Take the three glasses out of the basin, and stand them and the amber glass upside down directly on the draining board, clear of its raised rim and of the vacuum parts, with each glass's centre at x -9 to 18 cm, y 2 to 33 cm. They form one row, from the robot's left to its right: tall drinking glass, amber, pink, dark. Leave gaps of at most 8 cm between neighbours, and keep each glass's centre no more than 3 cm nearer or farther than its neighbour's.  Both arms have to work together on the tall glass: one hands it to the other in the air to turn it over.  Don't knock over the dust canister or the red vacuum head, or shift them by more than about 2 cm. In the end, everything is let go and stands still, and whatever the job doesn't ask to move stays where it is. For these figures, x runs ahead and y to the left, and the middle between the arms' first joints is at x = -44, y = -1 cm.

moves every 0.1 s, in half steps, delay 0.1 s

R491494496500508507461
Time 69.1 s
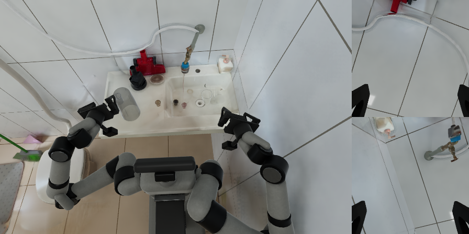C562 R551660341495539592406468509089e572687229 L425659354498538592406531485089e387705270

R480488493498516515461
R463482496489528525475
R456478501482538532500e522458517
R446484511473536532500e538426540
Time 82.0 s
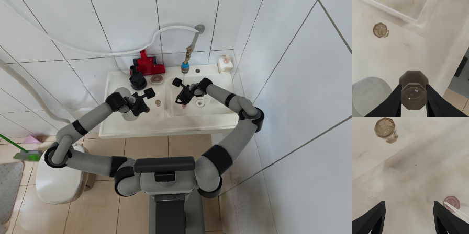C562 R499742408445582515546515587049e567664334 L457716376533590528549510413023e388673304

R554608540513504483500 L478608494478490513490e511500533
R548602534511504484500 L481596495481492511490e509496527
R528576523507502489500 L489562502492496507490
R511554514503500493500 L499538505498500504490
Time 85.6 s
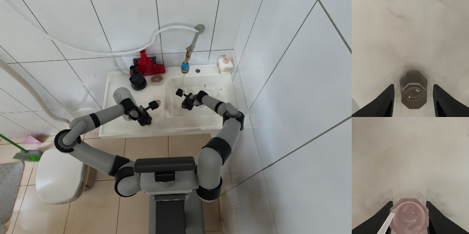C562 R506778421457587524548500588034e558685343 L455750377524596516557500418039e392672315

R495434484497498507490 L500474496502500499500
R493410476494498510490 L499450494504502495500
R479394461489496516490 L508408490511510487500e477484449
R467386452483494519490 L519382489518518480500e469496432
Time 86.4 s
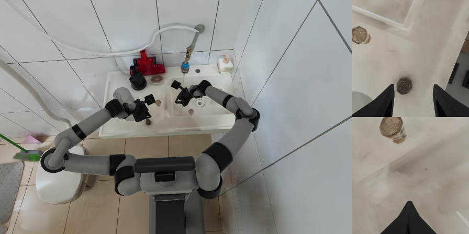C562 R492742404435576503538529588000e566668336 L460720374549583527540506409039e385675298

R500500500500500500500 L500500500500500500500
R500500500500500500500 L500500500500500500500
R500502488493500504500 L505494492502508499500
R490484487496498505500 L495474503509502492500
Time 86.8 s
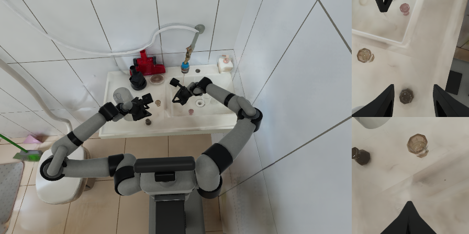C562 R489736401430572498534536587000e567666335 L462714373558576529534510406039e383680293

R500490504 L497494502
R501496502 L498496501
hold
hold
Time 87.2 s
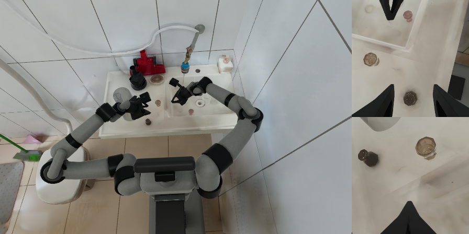C562 R488735400429571496533537587000e567665334 L461713373559575531534511407039e382683291

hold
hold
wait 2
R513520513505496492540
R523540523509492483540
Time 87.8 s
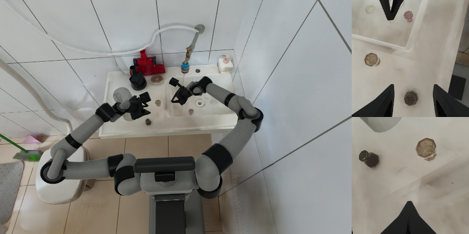C562 R488734400430571497533536587005e567665335 L461712374559575531534512407039e382683291

R551568535514482473540
R567584539518472468521
R593588531520470467507
R604586515522468471500
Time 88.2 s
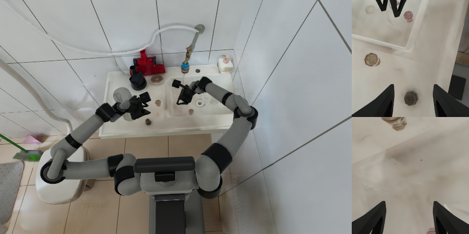C562 R500747408445584499526518595049e564667337 L461712374559575531534512407039e382683291

R606576498520470479500
R607570488519476484500
R572562485512486488500
R537556487506494494500
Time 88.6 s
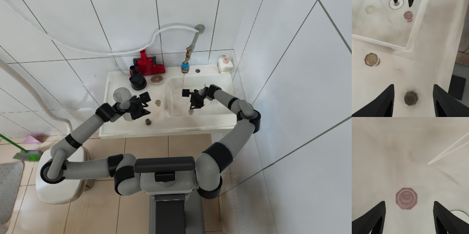C562 R519761408458591502508501600049e568670335 L461712374559575531534512407039e382683291

R506532494
R501514497
R500506500
R500506500
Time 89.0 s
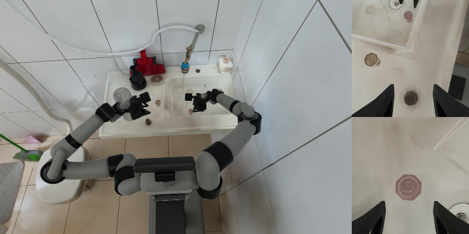C562 R522766407459591503506500600049e569672334 L461712374559575531534512407039e382683291

R502506499
R502506499
R500504500
hold
hold
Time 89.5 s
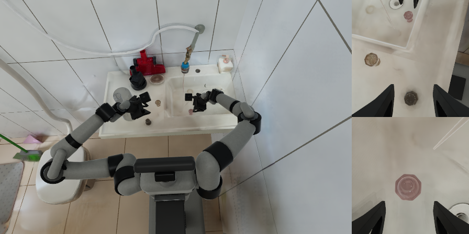C562 R522766407459591503506500600049e569673334 L461712374559575531534512407039e382683291

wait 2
R493522500 L500494504502502496500
R484544500499500503500 L500488507505502492500
R476554495 L498482513510504489500
R474550495 L497476518512506486500
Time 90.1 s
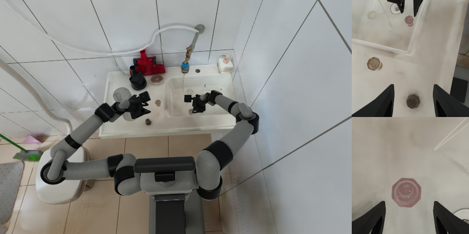C562 R520772407459591503506500600049e568676336 L461710374562572532532515406039e382684290

R481532500 L495472519515506482500
R487522501 L493468520517506478500
R495510503500500500495 L492468518519508477500
R497504499500500500495 L491470517521508476500
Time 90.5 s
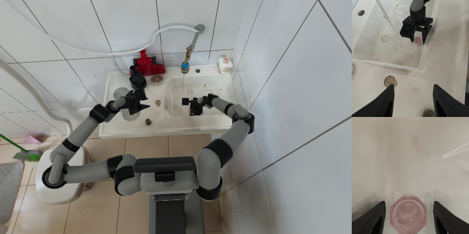C562 R517778407458591502506500600048e566680338 L461701378572558538529524407039e382689287

R499500498500500500460 L489470513521508476500
R500498500500500500460 L488470512520508474500
R500498500500500500467 L487468510521508476500
R500500500500500500467 L486470508521508476500
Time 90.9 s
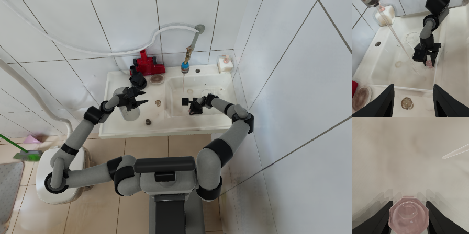C562 R517778407458591503506500600034e566681338 L460693381583538540527536411039e382695283

R502482499500500500467 L485472506521506476500
R502466496 L484474505521506476500
R493430492495502503490 L485472502521506476500
R487404489490504506490 L482472501522506478500
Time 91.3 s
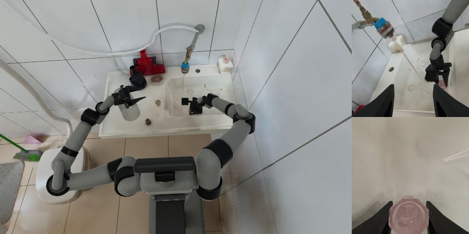C562 R516775406458591502505500600034e567678337 L458685381591516539527547416039e382698281

R468384482483502510490 L481472500522504478500
R456374473480502514490 L481474500521504476500
R446372467480502517490 L482474497522506475500
R445376463476502519490 L480474498521506476500
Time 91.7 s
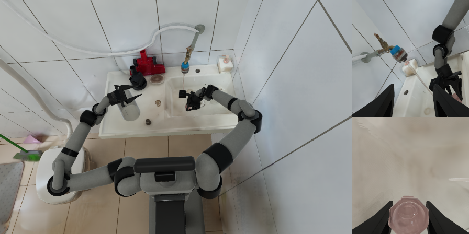C562 R509753400451586491506514599034e568667334 L455677380594494535531557424039e382700281

R446380460475502520490 L483476494522506478500
R443382459474502523490 L483476494521504476500
R441382456472500524490 L482476492521504476500
R441384456472500524490 L482474490521506476500
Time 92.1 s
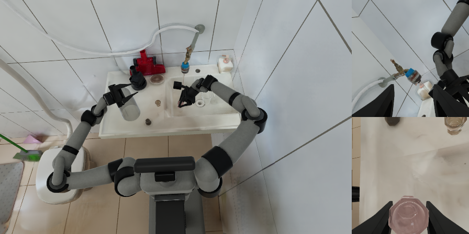C562 R497730392438575477504533594034e568659331 L452670377593474527537565434039e381698284

R441384456471500526490 L482474490521506476500
R441382456472500528490 L482476490521506476500
R442384458472500531490 L482476490521506476500
R442384458470498532490 L482476490519506477500
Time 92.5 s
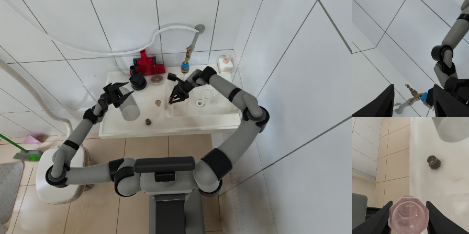C562 R485707384425555464497552586034e567655329 L448663373588455515545570445039e381694289

R443386462468496533490 L485480490517504478500
R439384464469496535490 L488482491516504479500e504464537
R439384469469496537490 L494486494511504484500e505468532
R442384474469494537490 L501480495510504489500
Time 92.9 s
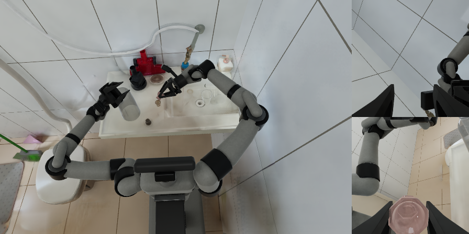C562 R474683377416527453481566572034e566654330 L445659370580441505554569453039e382688295

R442384481467494538490 L506480494509502492500
R440386482465492539490 L507494500
R444400489468492536490 L502502503
R449408496471494534490 L499502505
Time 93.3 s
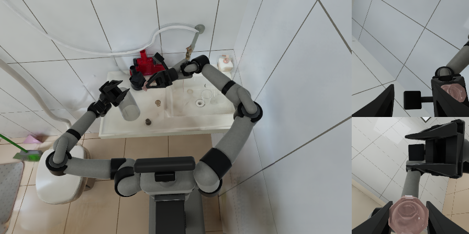C562 R462659373415492448459573555034e561654334 L446655368578437500556570456039e382686298

R462432499478496525490 L499504505
R473454502485496518490 L499504505
R489476504493498509490 L499504505
R497490502 L499504505
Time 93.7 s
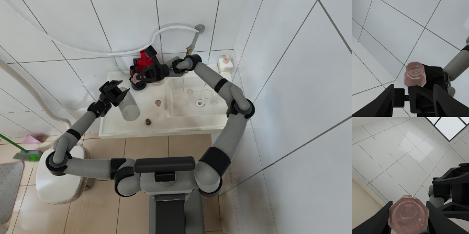C562 R456647373420472447446572544034e556656338 L446655368578437500556570456039e382686298

R500496500 L500504504
R500496500 L500504504
R500496500 L500502504
R500496500 L499500503
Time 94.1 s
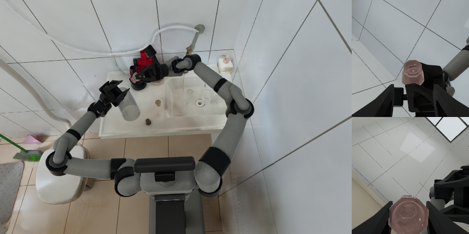C562 R455647373420472447446572544034e556656339 L446655368578437500557570456039e382686298

R500496500
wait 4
L517486501495498499500
L534472503489498497500
L545462497493498497500
L543458498497498499500
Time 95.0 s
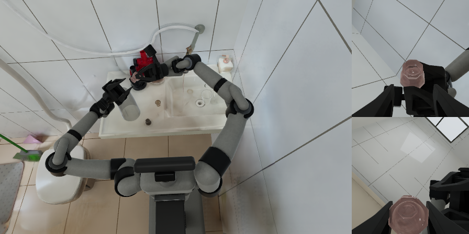C562 R455647373420471448446572544034e556656339 L450652370576436506559565452039e382686298

L537468496
L528476497
L515488498501500502461
L510496497501500502461
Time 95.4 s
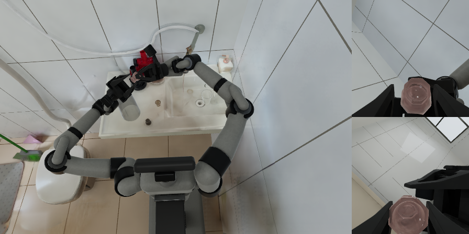C562 R455646373420471448446572544034e556656339 L456647370576436507559565452032e383683299

L503496498500500500475
L502496499500500500477
L503498498501500502477
L503498498503500501477
L503498498
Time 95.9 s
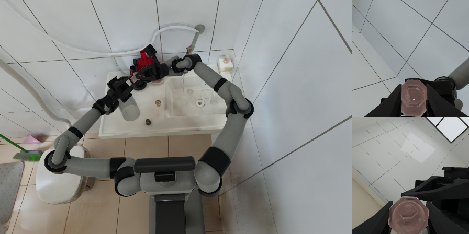C562 R455646373420471448446572544034e556656339 L457647370576436508559565452023e383683299

L501496497
hold
hold
R500500500500500500517
R500500500500500500517
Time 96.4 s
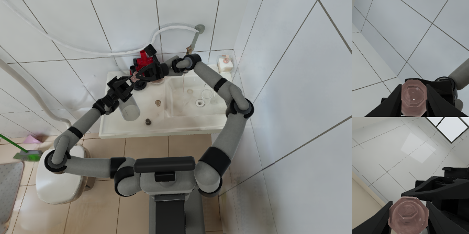C562 R456646373420471448445571544034e556656339 L457646370576436507559565452023e383683299

R500500500500500500516
hold
L499504503
L499504503
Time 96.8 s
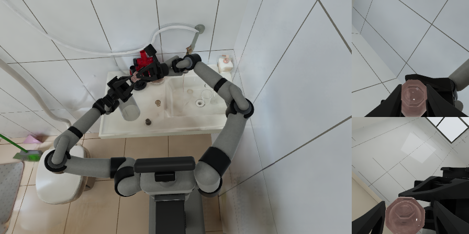C562 R456646373420471448445571544049e556656339 L457646370576436507559565452023e383683299

hold
R519510512499500498500
R537518527500502496500
R550544549501512478500 L484500493494502506490
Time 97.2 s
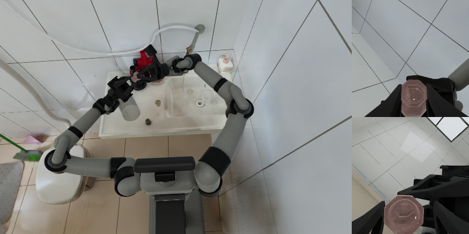C562 R457647374420472447446572544049e556656339 L457646370577436507559565452023e383683298

R556560562504522463500 L472498484488504512490
R540570555506526452500 L469496495474506523490
R519566540510528447500 L476502514464510533490
R501568525512526446500 L478516522459510536490
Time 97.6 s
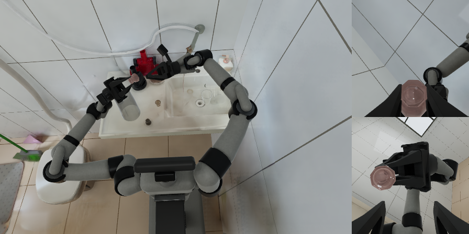C562 R466661385409496460474582551049e558654336 L454648370585450512547565440023e381690290

R500568523514526450500 L483528522457506537490
R500574523517526450500 L483542515457502537490
R499580522520526451500 L481554511456500536490
R497582518522524454500 L480576502454496532490
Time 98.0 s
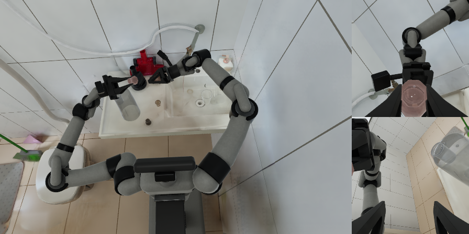C562 R466678391409535480516578561049e555647332 L451657375596481521528552419023e381697284

R494588517523522456500 L480592498454492532490
R498596520525520455500 L475614494455488529490
R501602521527518456500 L478628490454486528490
R503606521531518458500 L477634486458484523490
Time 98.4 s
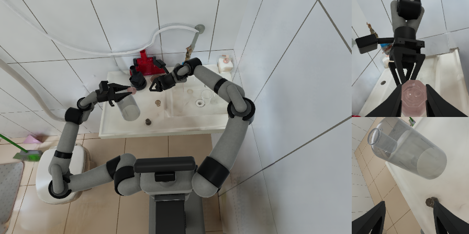C562 R466699396424565503550555567049e552644331 L446675375595512529525530408023e383702279

R507612519530516461500 L478634483463482520490
R508616521530514464500e484530528 L478638483468480517490
R510618524531512465500e477540535 L479640484471478515490
R511620522527508470500 L479642489475476513490
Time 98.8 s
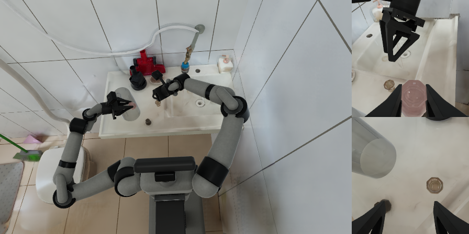C562 R468721402447580529570522568049e548647334 L442702373587533537535511407023e385709270

R510612517523506472500 L483640491477478512490
R499578514514502485500 L485632495481480507490
R495554512508500493500 L491628496482480506490e514532477
R500526512e472496503 L499592498490488503490e512532488
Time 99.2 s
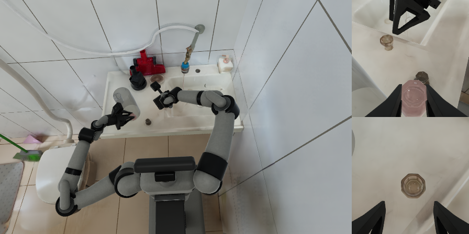C562 R469741405461582541574501567049e542654340 L438730373577546544549502413023e388713263

R502510503e473482493 L504548502497494502490
R494492501 L498510508
R491486505 L503504501
R499496503
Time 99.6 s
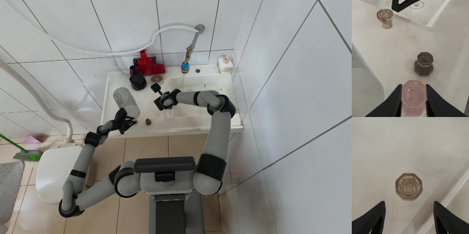C562 R470744406462582543574499567049e539653340 L438740373574548546553499415023e389717262

hold
hold
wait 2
R492516510 L507516503502500499490
R483534519500498500500 L510532506
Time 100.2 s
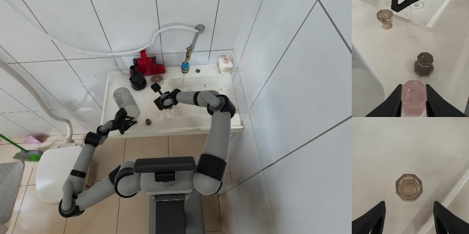C562 R470743407462582543574499567049e538654340 L438740373575548546553500415023e389717262

R477548516 L506538506
R476550510 L502534503e504516500
R481536507e468518509 L500528500e510522497
R487526505e473508505 L499510503
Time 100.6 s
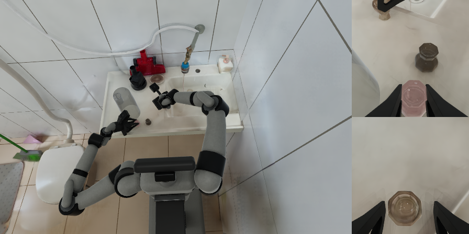C562 R467751411462582543574500567049e534659343 L440748374575548546553499415023e389717263

R491512501500498500495
R491500501501498502495
R496502498
R499504498
